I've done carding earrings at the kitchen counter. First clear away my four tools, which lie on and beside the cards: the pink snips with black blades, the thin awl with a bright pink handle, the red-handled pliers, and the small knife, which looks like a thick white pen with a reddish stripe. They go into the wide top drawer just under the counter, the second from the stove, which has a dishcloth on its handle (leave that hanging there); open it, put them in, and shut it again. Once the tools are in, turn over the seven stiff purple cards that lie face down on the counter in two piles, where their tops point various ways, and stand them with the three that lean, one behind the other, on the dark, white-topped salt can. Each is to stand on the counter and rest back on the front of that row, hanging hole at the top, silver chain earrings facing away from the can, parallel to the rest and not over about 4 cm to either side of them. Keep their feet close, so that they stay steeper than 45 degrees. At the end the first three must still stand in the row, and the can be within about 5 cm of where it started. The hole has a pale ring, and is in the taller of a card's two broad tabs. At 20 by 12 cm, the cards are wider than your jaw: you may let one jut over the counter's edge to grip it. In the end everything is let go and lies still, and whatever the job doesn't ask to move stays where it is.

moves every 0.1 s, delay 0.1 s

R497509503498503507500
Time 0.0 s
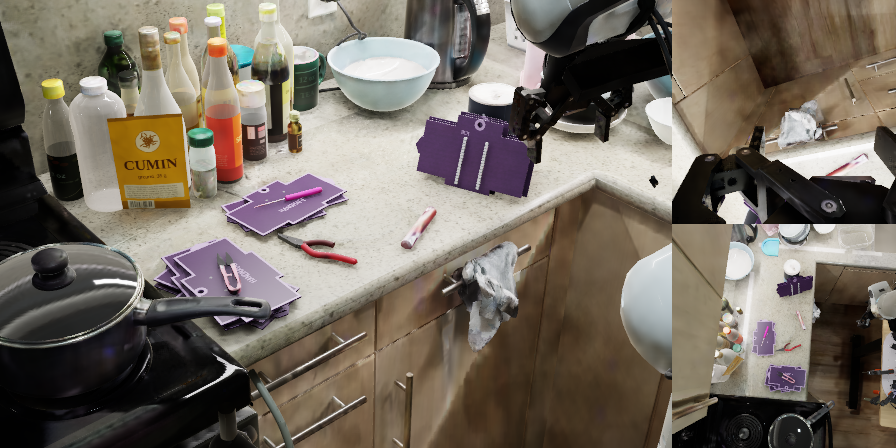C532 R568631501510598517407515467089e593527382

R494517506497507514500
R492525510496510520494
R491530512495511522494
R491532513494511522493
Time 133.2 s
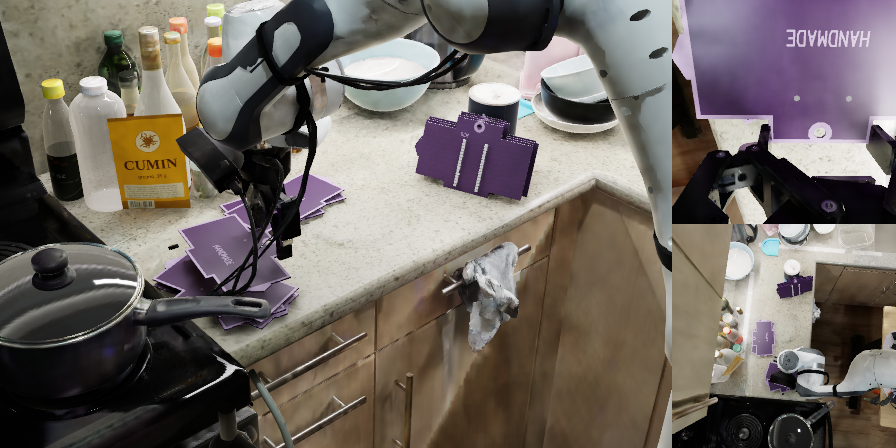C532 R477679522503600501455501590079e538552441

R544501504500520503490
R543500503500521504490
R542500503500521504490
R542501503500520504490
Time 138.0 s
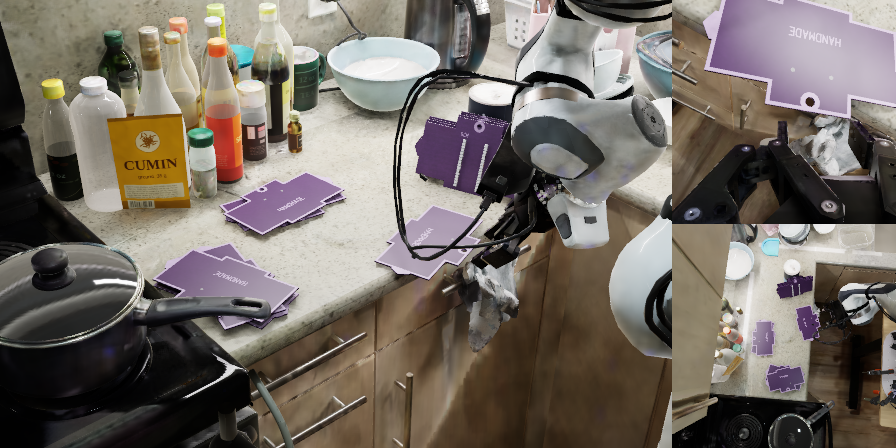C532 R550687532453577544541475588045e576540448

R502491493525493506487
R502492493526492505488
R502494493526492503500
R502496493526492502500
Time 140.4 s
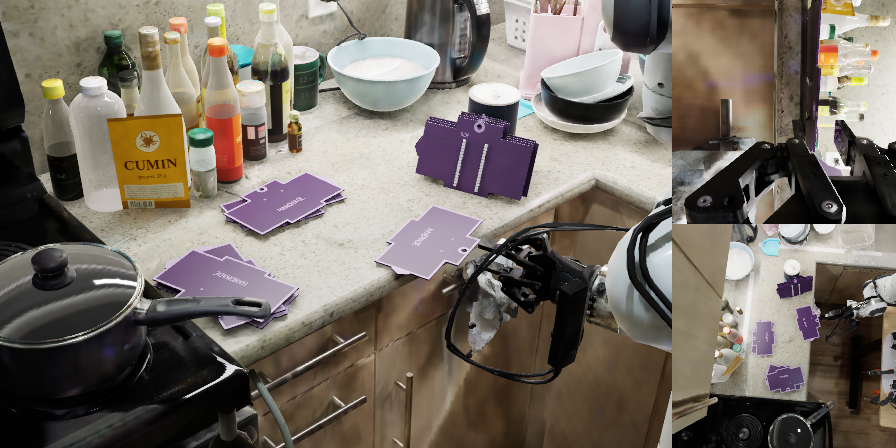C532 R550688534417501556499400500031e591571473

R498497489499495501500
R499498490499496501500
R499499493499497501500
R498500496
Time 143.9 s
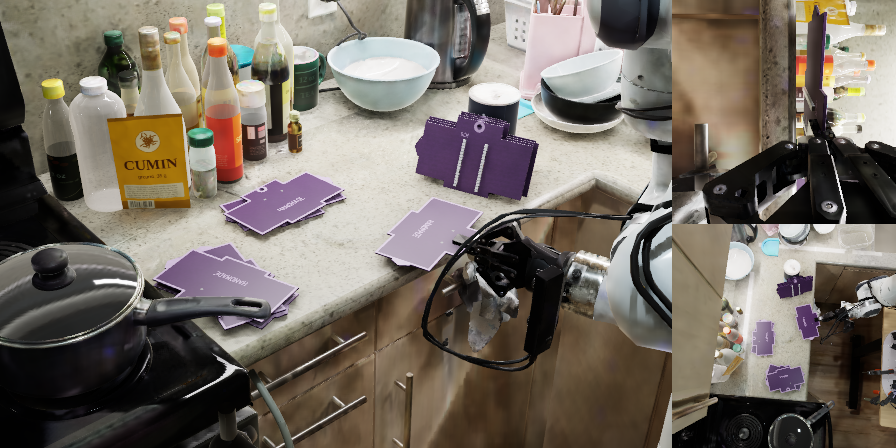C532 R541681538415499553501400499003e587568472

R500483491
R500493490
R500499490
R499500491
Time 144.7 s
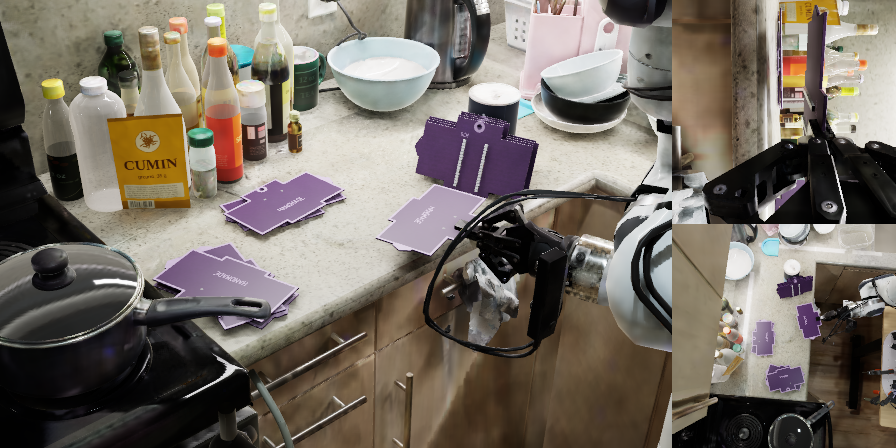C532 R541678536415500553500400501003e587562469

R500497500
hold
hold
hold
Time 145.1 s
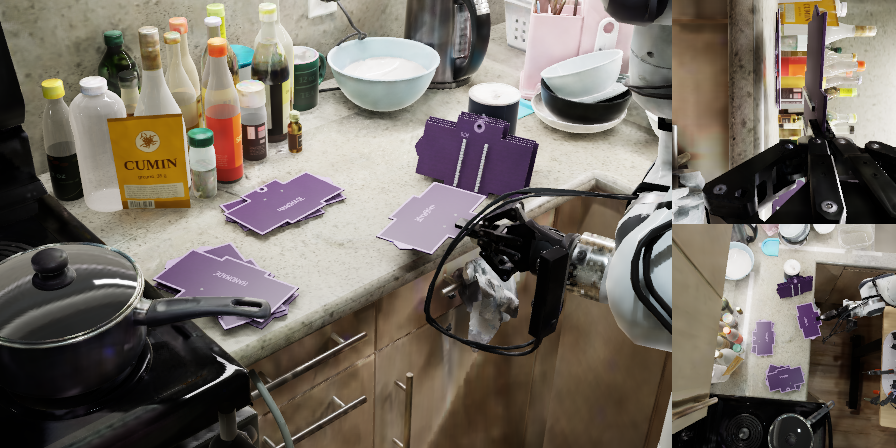C532 R541677536415500553500400501003e587562469

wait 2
R500494501493500503498
R500488503485500506498
R500483504478500509498
R500480506474499509498
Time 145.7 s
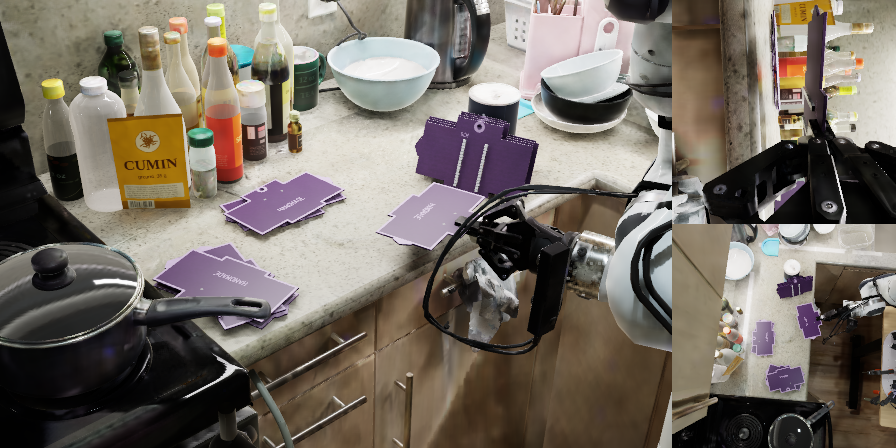C532 R541675536415500553505401509003e587560467

R500478506472498507498
R500478506471497506498
R500478505470497505498
R500478505470497505498
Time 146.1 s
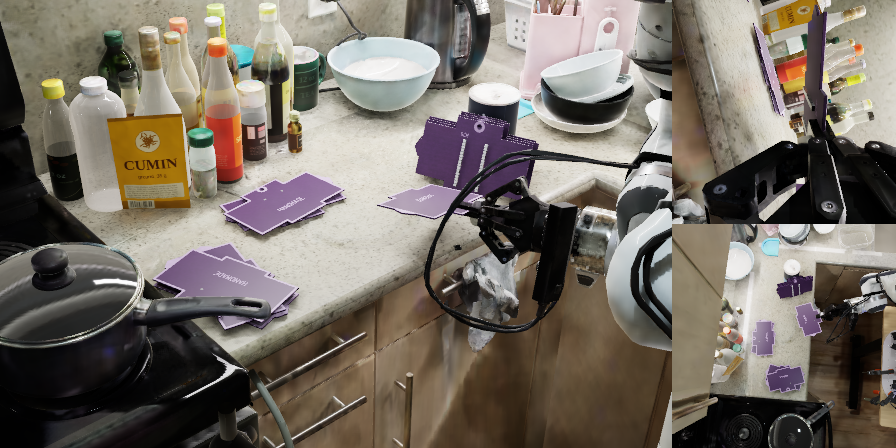C532 R541669538413507549512407534003e587553462

R499479505470497503498
R499479505469497502498
R498480506469497499498
R497479507469497498498
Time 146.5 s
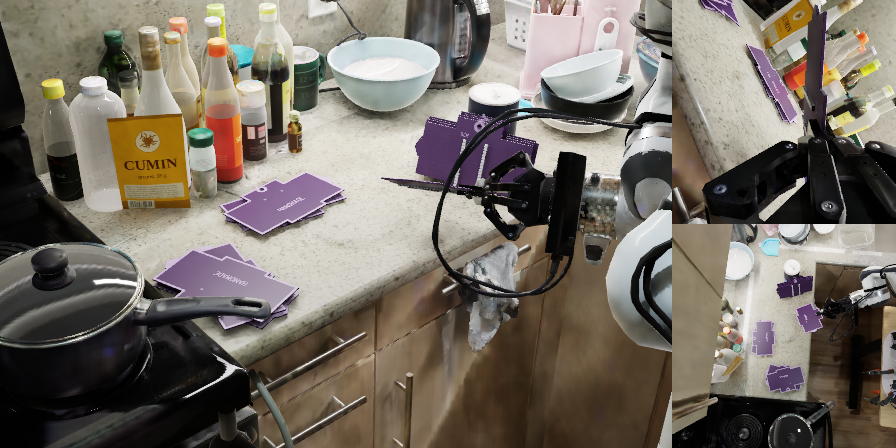C532 R541662538411516542513420559003e586546455

R496479510470497495498
R496479512471497494498
R497481514472498491498
R498483515472499489498
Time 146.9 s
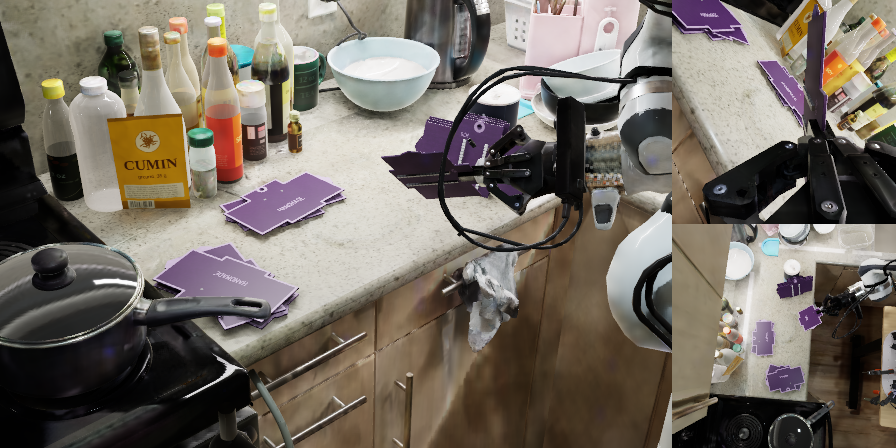C532 R541656539410531531506439579003e585540448

R499485517473501487498
R498486518474503485498
R498487519476504483498
R498488520477506482498
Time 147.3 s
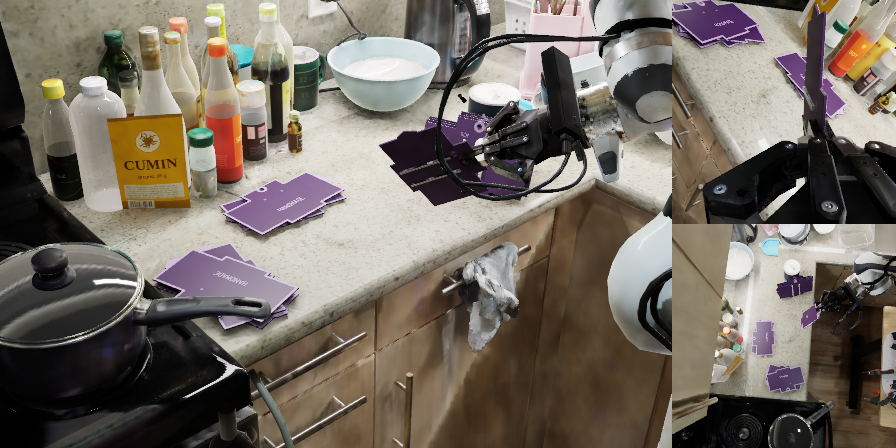C532 R541651541415550520498460591003e582536442

R498488522479508481498
R498489524480509480498
R497491526481510480498
R497492527482512479498
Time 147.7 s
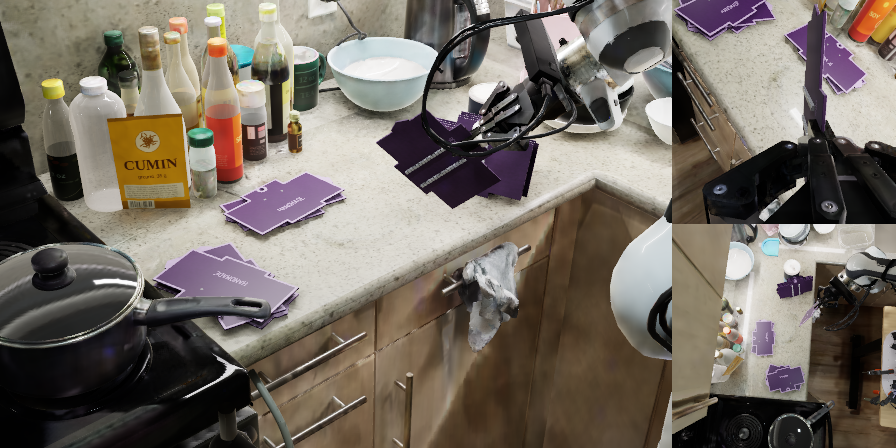C532 R542648545428569512496479598003e580535439

R496495529483513479498
R496498529485514479498
R496500530486515479498
R496504531486516479498
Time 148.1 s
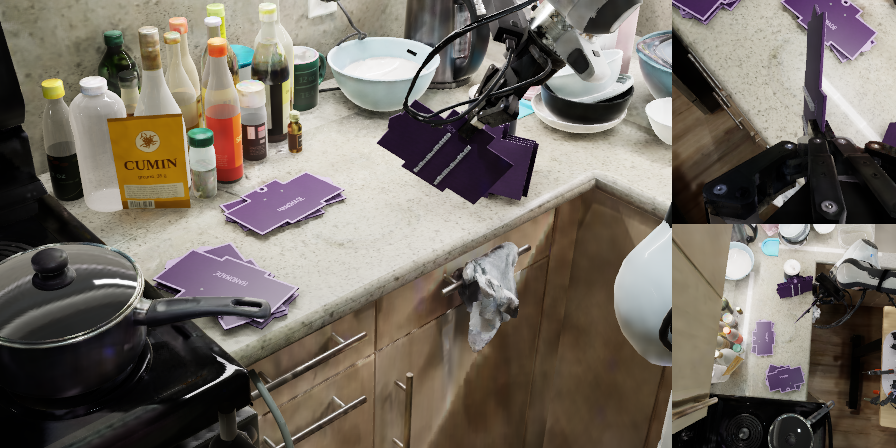C532 R542645549446584506503494600003e576535439

R495506533487517479498
R494508534488518479498
R493508533488519480498
R493508531488519480498
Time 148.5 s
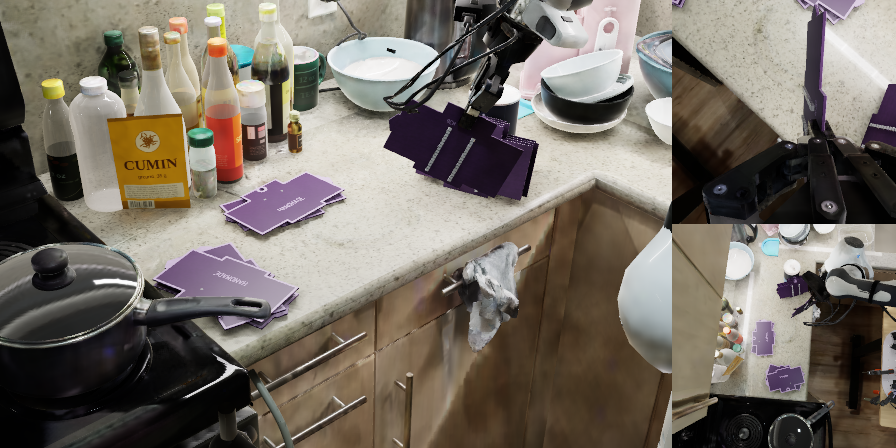C532 R543646555466594503518504598003e572538443

R493507530488519480498
R493506530488520480498
R492506530489520480498
R492506530489521480498
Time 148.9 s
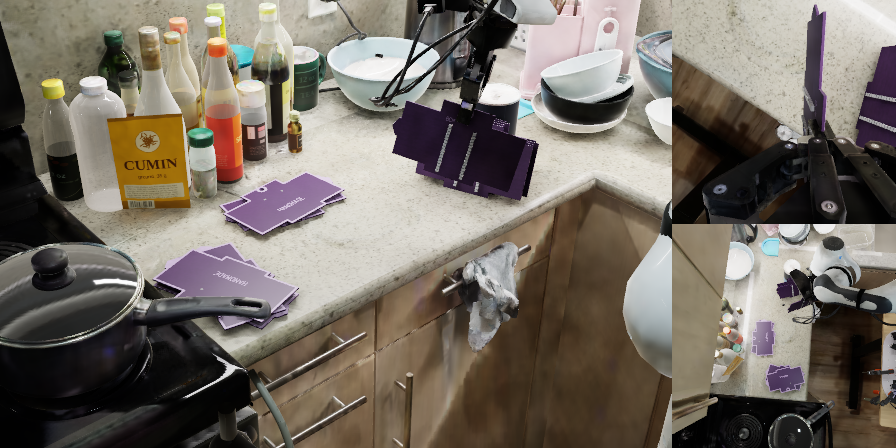C532 R544646560484599496536510593003e567543449

R494511531493515486498
R497516533496510491498
R500521532498505495498
R502522531498503496498
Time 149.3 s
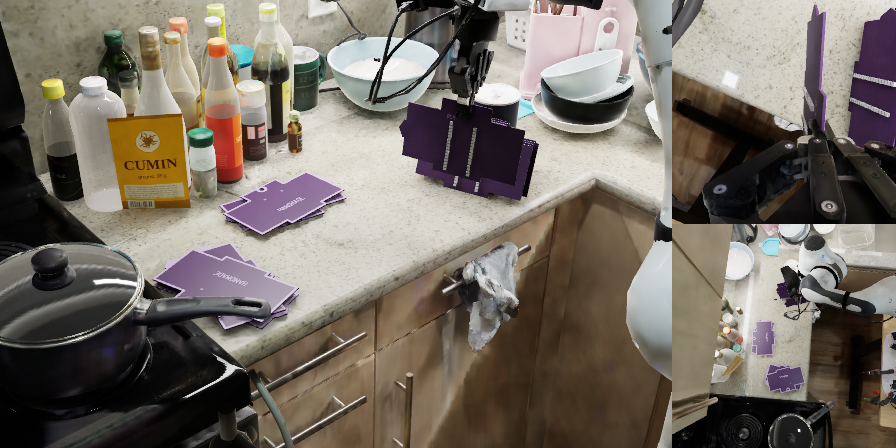C532 R546649566493599492547510588003e563550456

R501523529499503498498
R499523528
R495525525
R492525522
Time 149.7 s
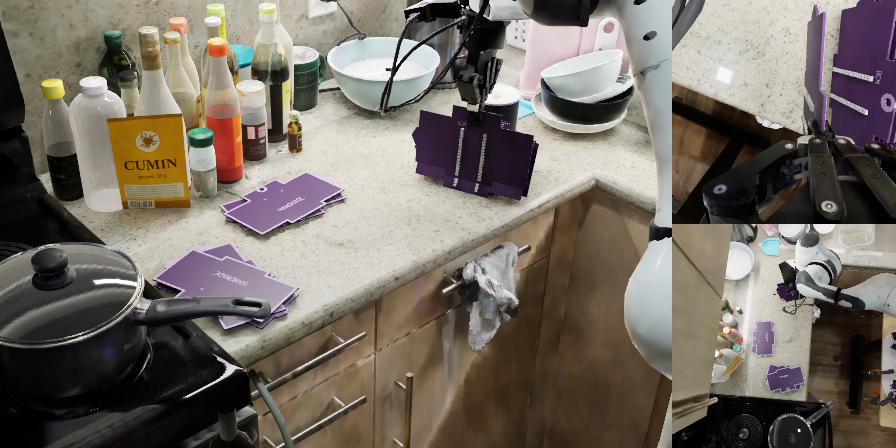C532 R550654572496600492549509587003e563556461

R488524519
R485519515
R484516514
R484513513
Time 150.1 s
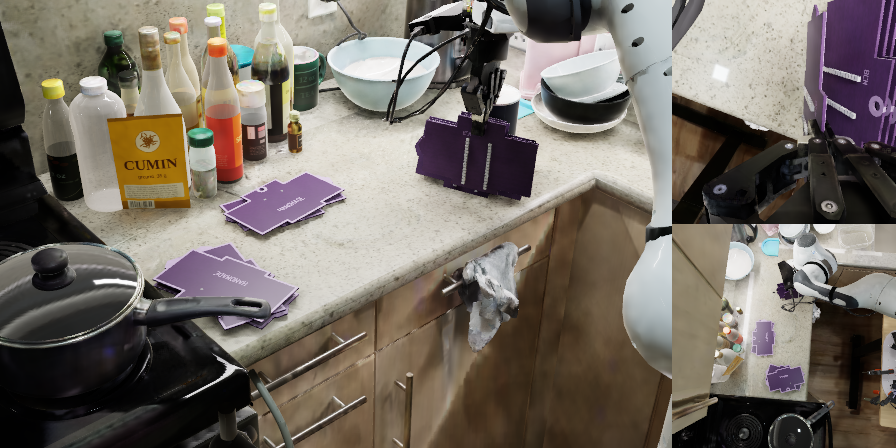C532 R553661576497600491550509586003e563562465

R484512513
R484511512
R484511512
R484510512
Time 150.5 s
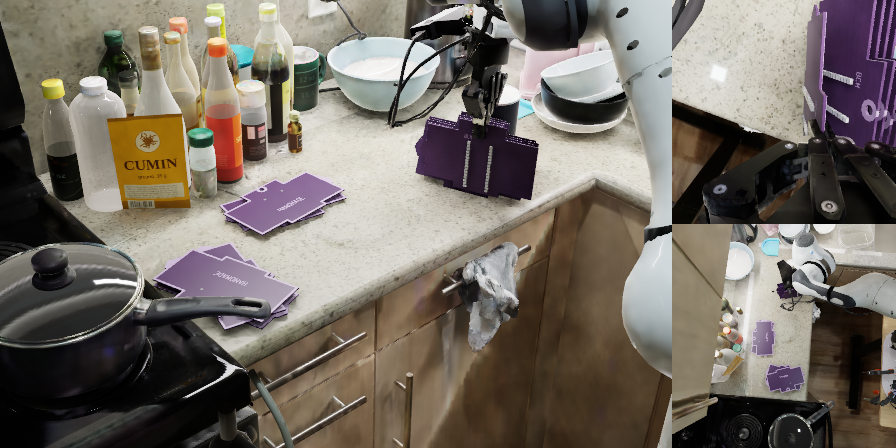C532 R554663578497600492551509586003e563564467

R484510512
R483509509499499503498
R482507507499499503498
R481506506499499503498
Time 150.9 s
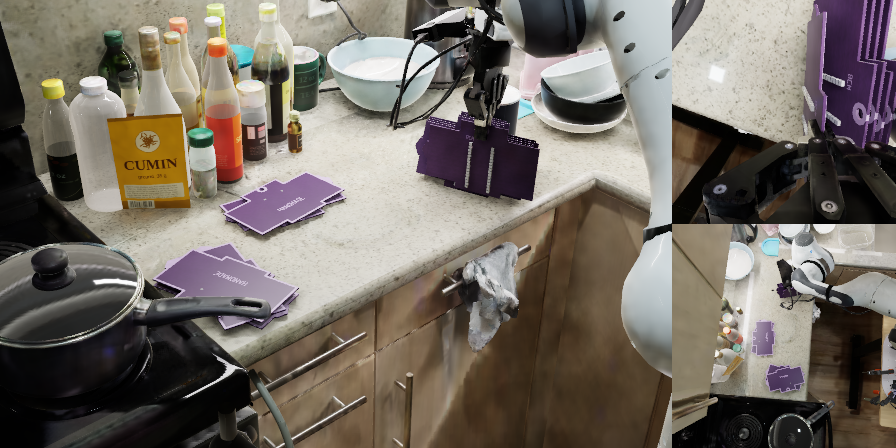C532 R555664579497600492551508586003e563566468

R480505505499498503498
R480504504499499503498
R483504504
R489503504
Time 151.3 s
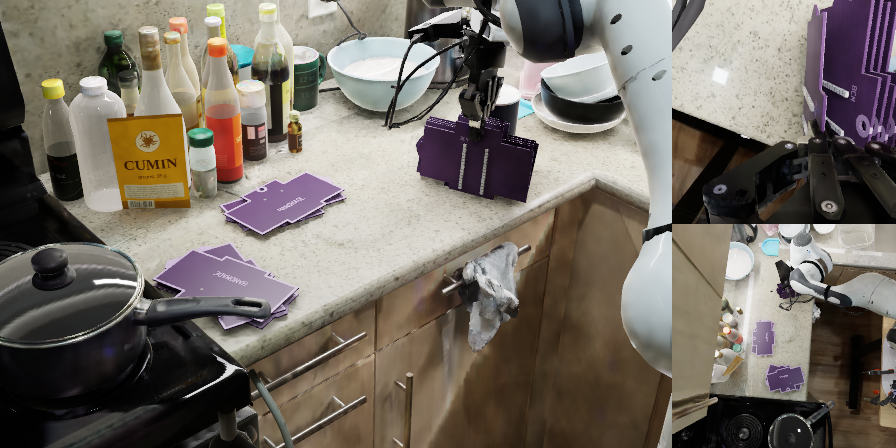C532 R551665580495599491550511586003e563568469

R495501503
R498499501
hold
hold
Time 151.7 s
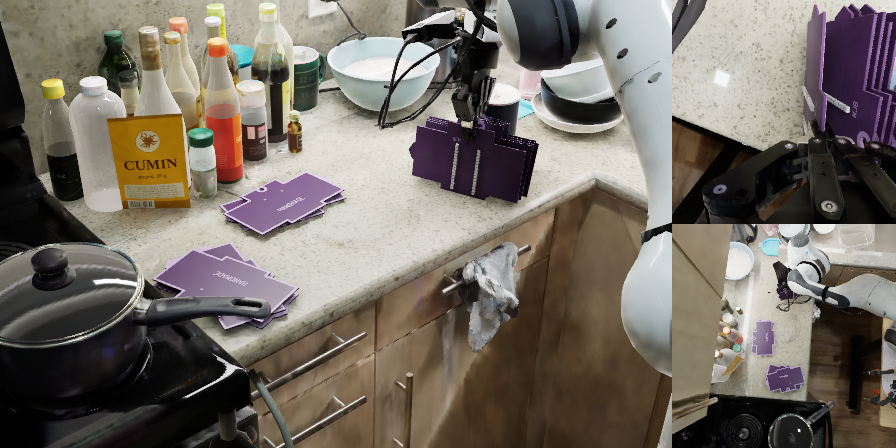C532 R550665581495599491549511586003e563570470

R501499499
R501499499
R502499499
R502499499
R501499499
R501500498
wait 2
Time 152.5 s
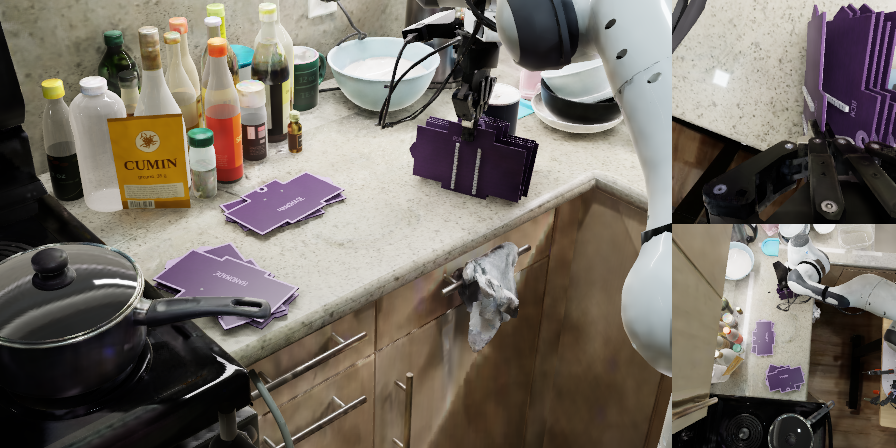C532 R550665581495599491549510586003e563570470

hold
hold
R500500498500500500514
R500499498500500500512
R500498499500500500510
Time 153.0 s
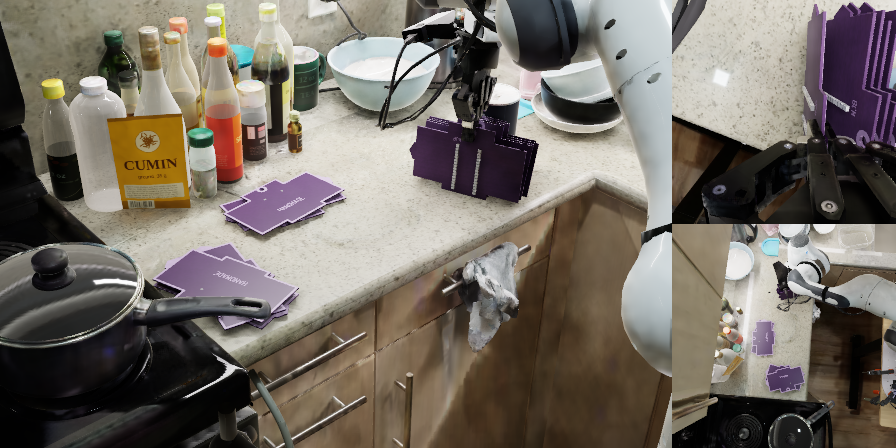C532 R550665581495599491549511586015e563570470

R500498499
R501486500
R501473502
R497463494500492500500
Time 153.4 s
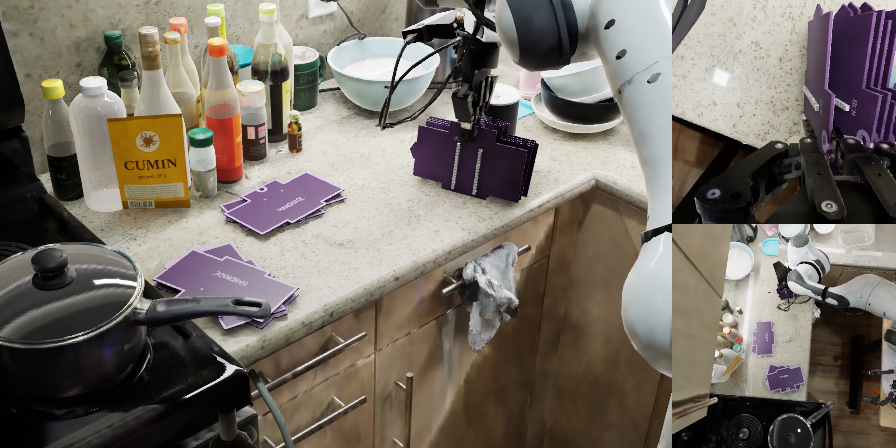C532 R550664581495599491549511586015e563569469

R492457487501484501500
R486468476501476500500
R484481465501472500500
R481495457501470499500
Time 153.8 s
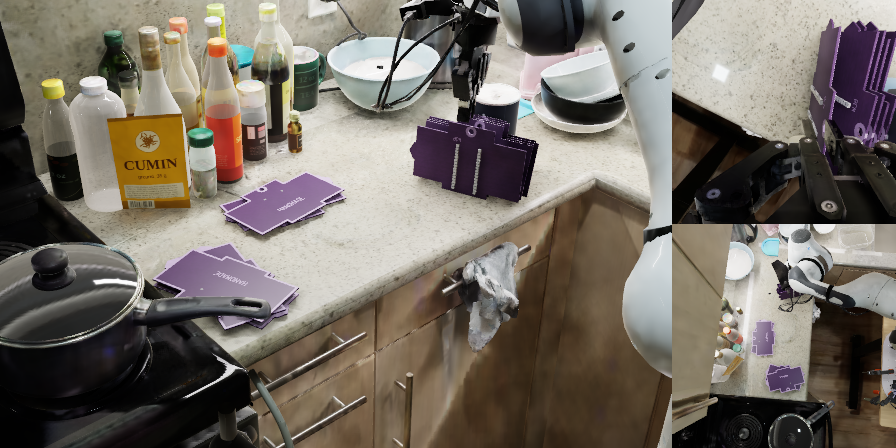C532 R546654577495599491535511593015e562563466

R478502455502470500500
R484503466502477500500
R483503468503477500500
R481503471503475501500
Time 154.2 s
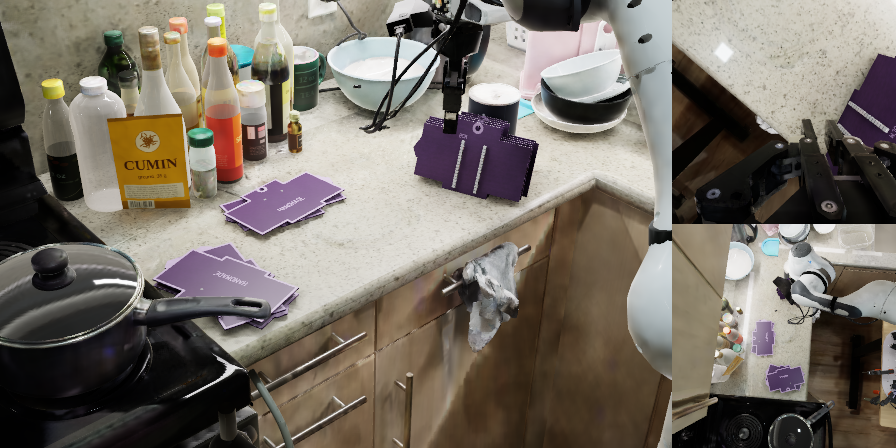C532 R539655566497599489512511599015e559555459

R476505471503472501509
R471506470504470501509
R468506471504469501511
R467506472504469501500
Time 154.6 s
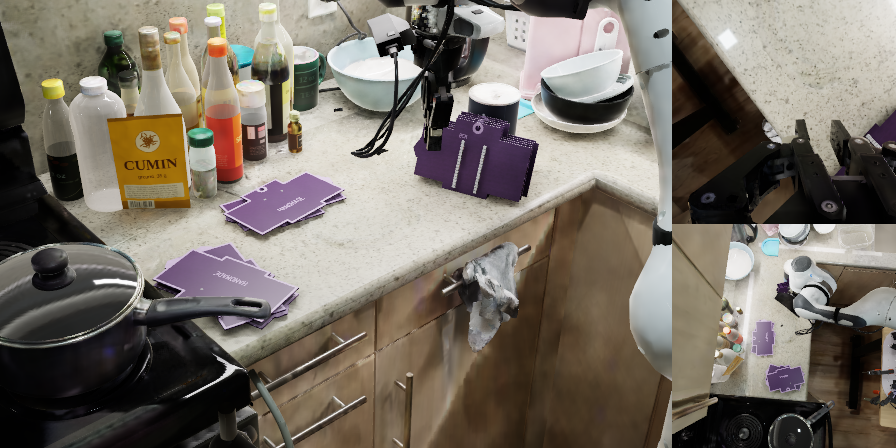C532 R530658557498599489486511598024e558551454

R467506473504469501510
R467506474505469501505
R468506475505469501509
R468506475505468501505
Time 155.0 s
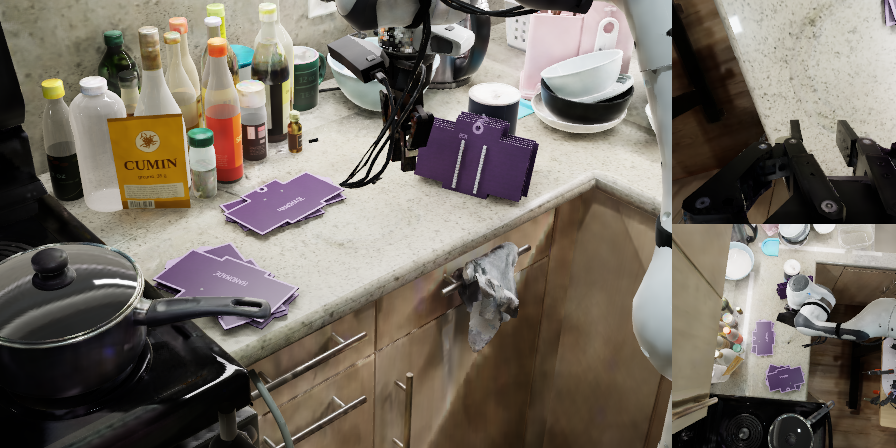C532 R518661548499599489459509591035e556548450

R467505475505468501508
R467505476505469501505
R467505477505469501508
R467505477505469501505
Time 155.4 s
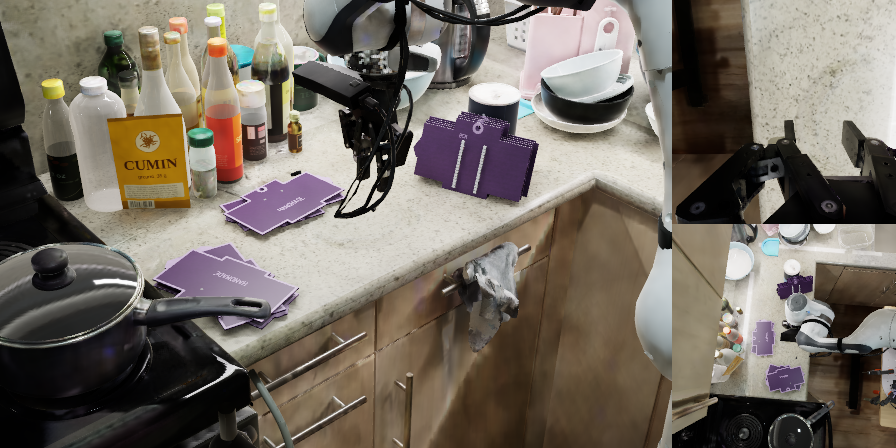C532 R507665539500600491435507575045e554547447

R467505478504469501508
R466505478504469501505
R466505479505469501509
R465505479505469502505
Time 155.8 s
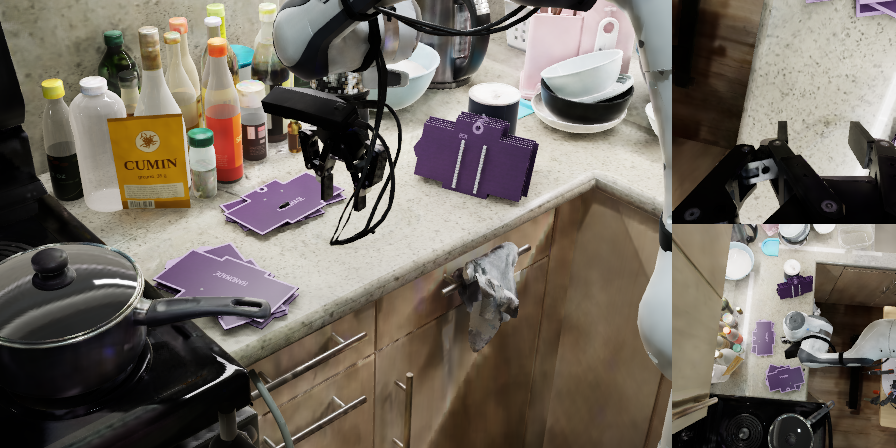C532 R496668530501600492416506554055e551546445

R465505479505468502509
R465505479505468502505
R464505480505469502510
R464506481505469502505
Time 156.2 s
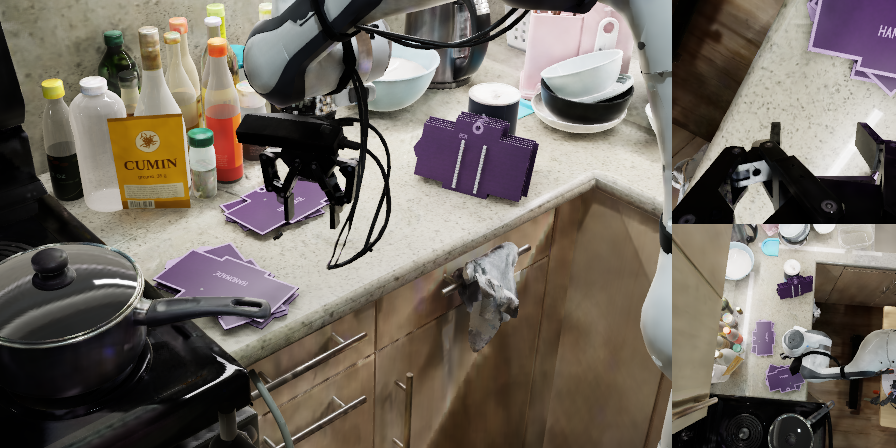C532 R485671521502600493404504528065e549546443

R463507481504469502509
R462508482504469502505
R461510483504469502509
R460511484505469502505
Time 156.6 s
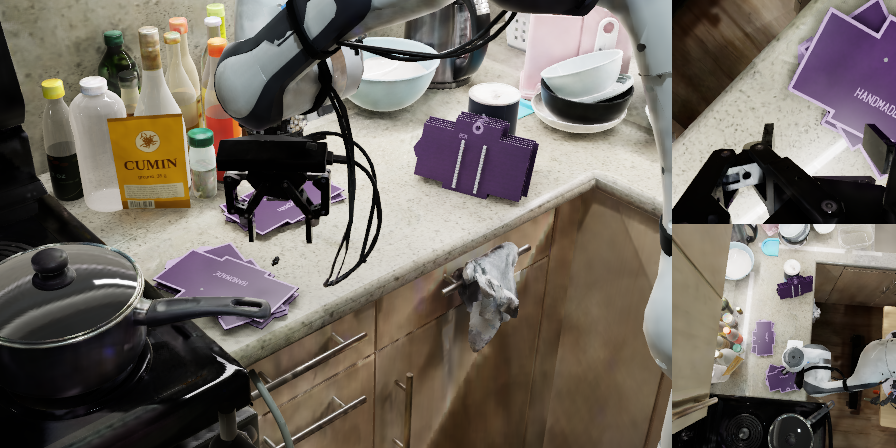C532 R475673512502600495400502500076e546547442

R459512484505469503508
R458512485504469503500
R457511485504469503508
R458510488504470503505
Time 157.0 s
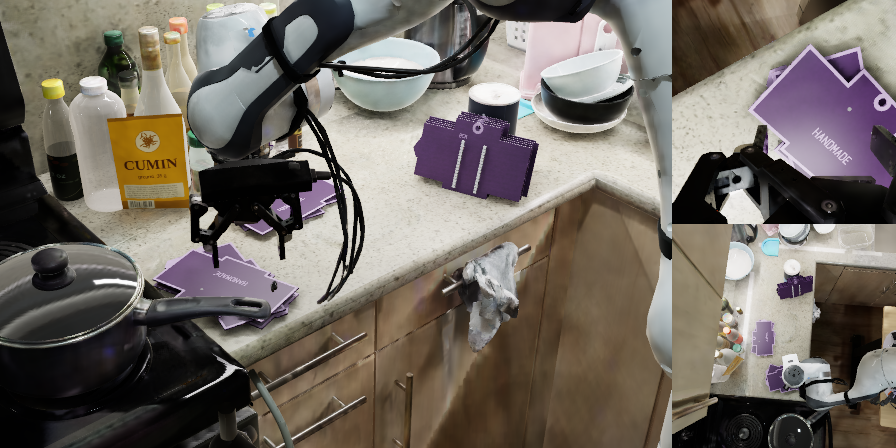C532 R465676503502600496404501472085e543549441

R465507496504477503500
R475504504503465503500
R483501511503451503500
R488500515502439503500
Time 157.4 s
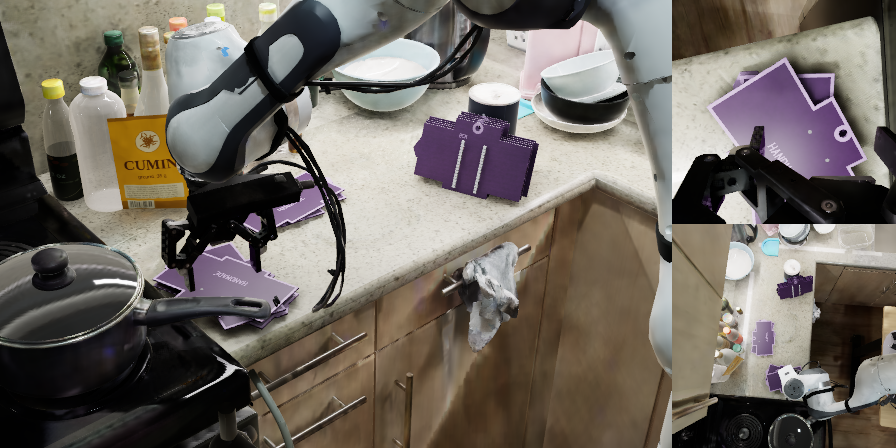C532 R458678498502600498418500443089e541550441

R490499516502433503500
R490499515501431503500
R490498514501430503500
R489498513501430503500
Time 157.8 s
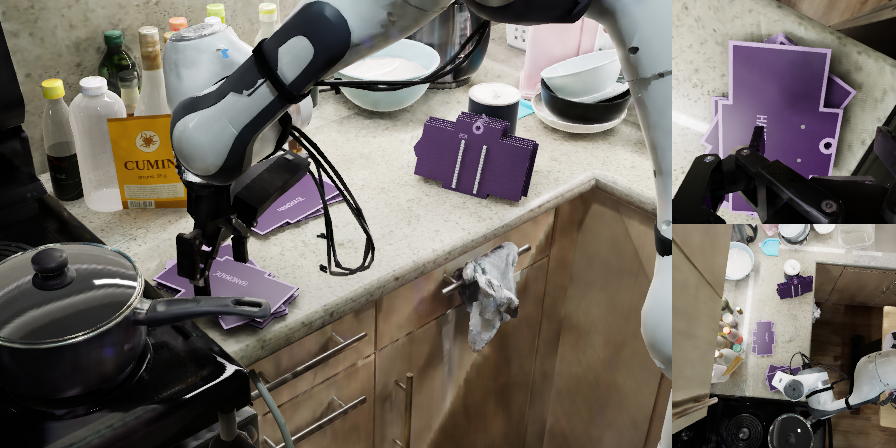C532 R458679499502600498472499404089e543551444

R490498513501430502500
R490497513501430502500
R491497513501430502500
R491496513500430502500
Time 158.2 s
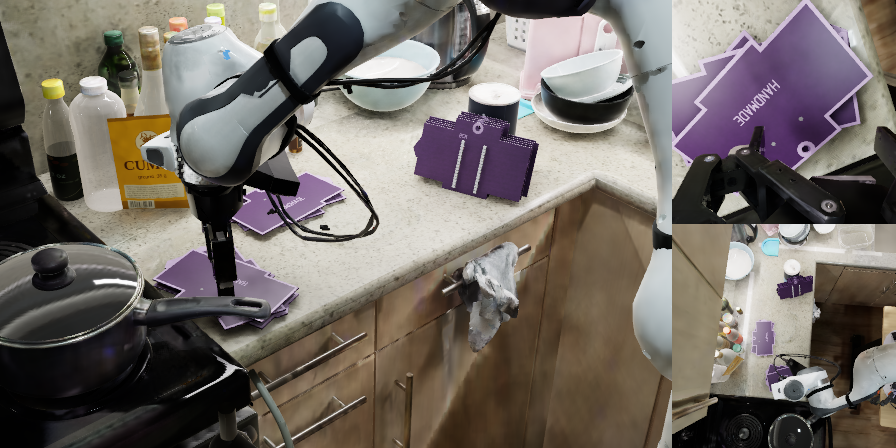C532 R458679499502600499540498409089e545552448

R491496513500430502500
R485501509500450502500
R480506506501470502500
R477509504501485502500
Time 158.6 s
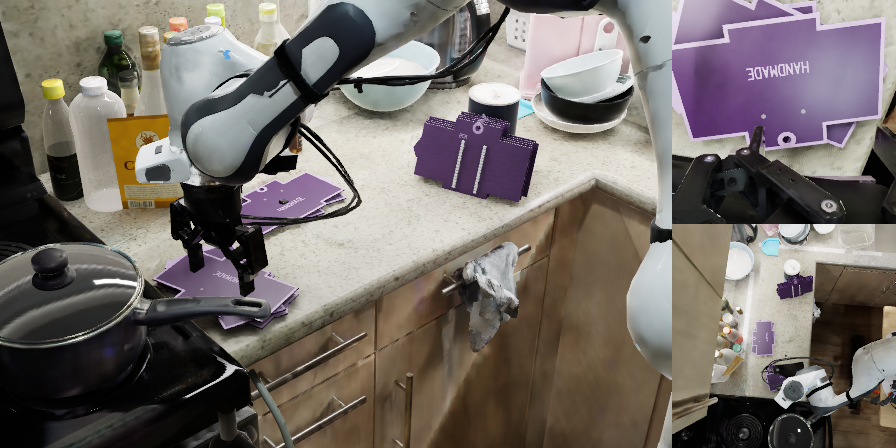C532 R458680498502600498582497443089e547554451

R480506506501492502500
R480505507501495503500
R481503509502496503500
R481502509502497503500
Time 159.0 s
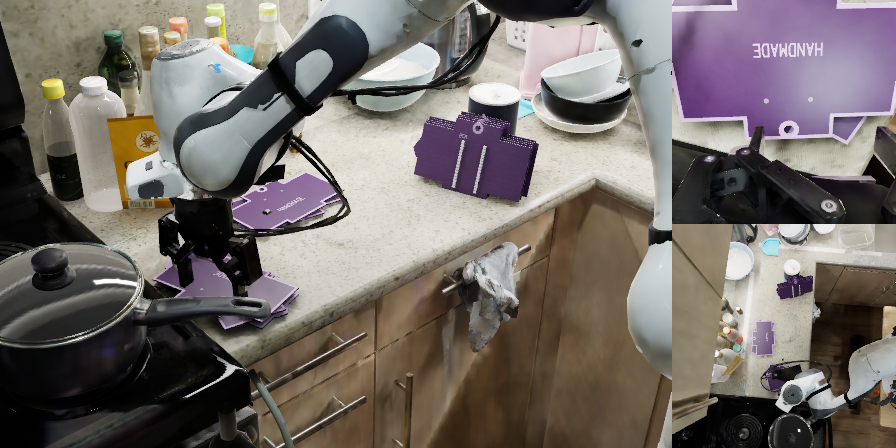C532 R455683496503600497584496447089e545556452

R481502509502497503500
R480502509502498503500
R481503509503498503500
R481503510503499503500
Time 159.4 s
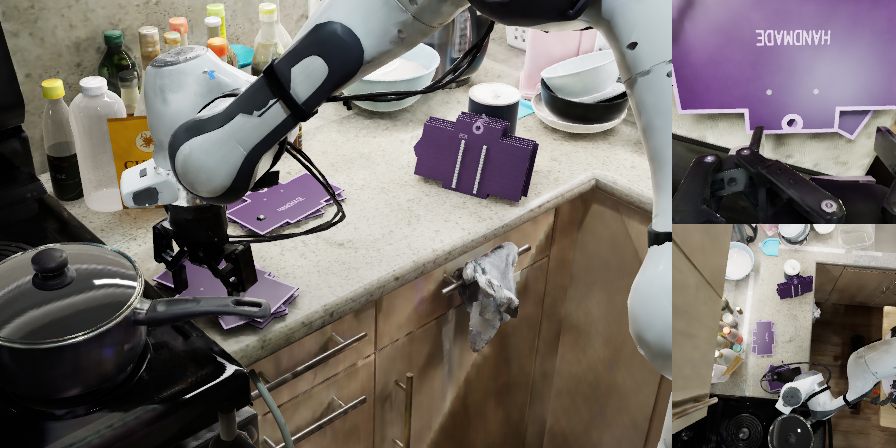C532 R454685494503600497585496448089e544557452

R483501512503499503500
R485499513503500503500
R486498515503500503500
R487497515503500503500
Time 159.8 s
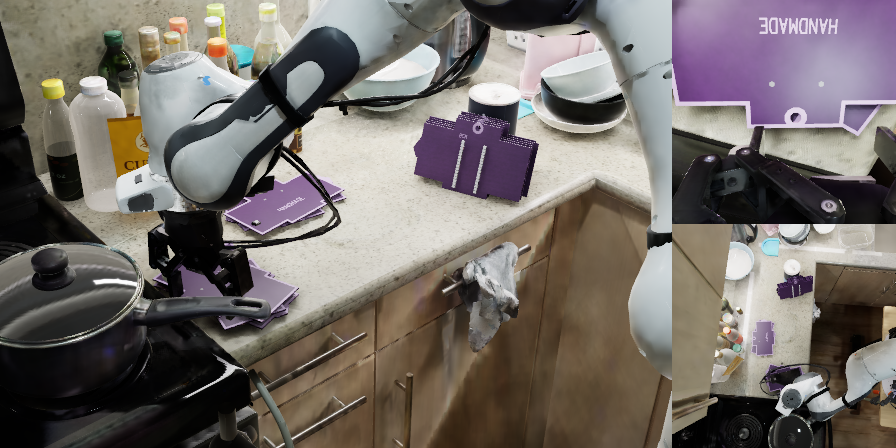C532 R453686493503600497586496449089e543558453

R487497515503500503500
R487497515503500503500
R489498512503500503500
R491500507
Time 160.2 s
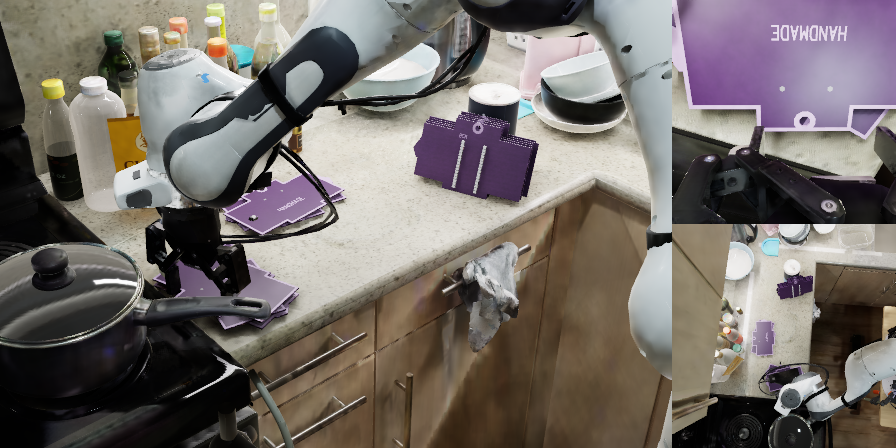C532 R451685496501600499586498449089e543559453

R494501503
R497500500
hold
hold
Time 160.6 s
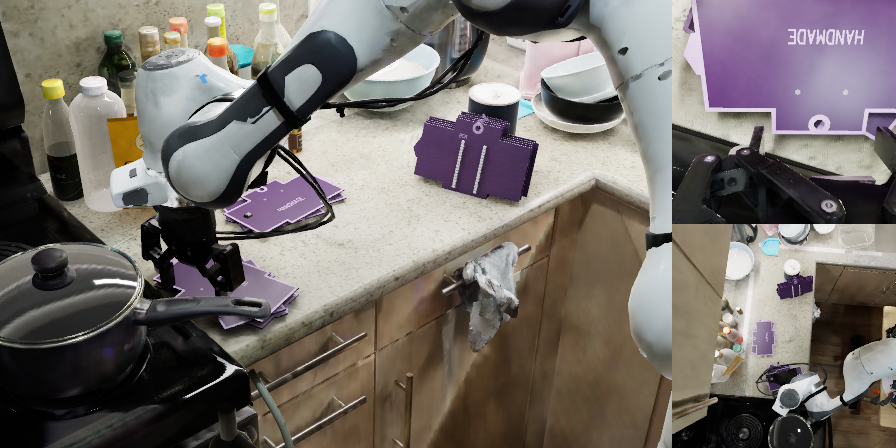C532 R449685497500600500586500449089e543560454

R502499499
R502499500
R502499500
R502499500
R502499500
R502499499
R502499499
R502499499
R502500499
R503507499
